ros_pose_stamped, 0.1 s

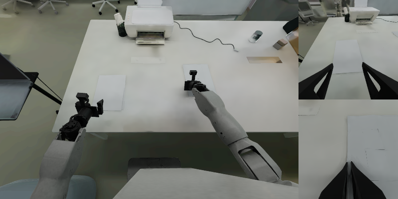R 678 -243 20, 70 2 -72, 1 -100 -2, 9. L 459 350 181, 88 -8 -47, -9 -100 0, 79. Base. Head 0 63. Camera 164 60 787, 45 -1 -89, -1 -100 1
right_pose: {position: {x: 0.6783, y: -0.2431, z: 0.0203}, orientation: {x: -0.926, y: -0.003, z: -0.377, w: 0.011}}
right_gripper: {position: 0.0086}
left_pose: {position: {x: 0.4586, y: 0.3498, z: 0.1812}, orientation: {x: 0.857, y: -0.036, z: 0.513, w: 0.023}}
left_gripper: {position: 0.0790}
base: {forward: 0.0000, left: 0.0000, turn_left: 0.000}
head: {pan: 0.001, tilt: 1.103}

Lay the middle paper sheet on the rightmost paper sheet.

right_pose: {position: {x: 0.6800, y: -0.2440, z: 0.0219}, orientation: {x: -0.925, y: -0.004, z: -0.381, w: 0.008}}
right_gripper: {position: 0.0243}
left_gripper: {position: 0.0800}
